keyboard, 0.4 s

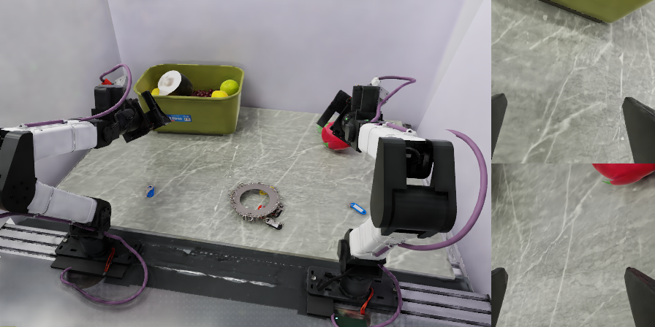R 250 507 786, 5 40 92, 84 48 -26, 87. L -266 528 840, 25 34 91, 87 -49 -5, 87. Camera 705, 0 62 78, 100 0 0

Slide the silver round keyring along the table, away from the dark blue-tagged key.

L> a9 r2 w6 i1 q3 l3
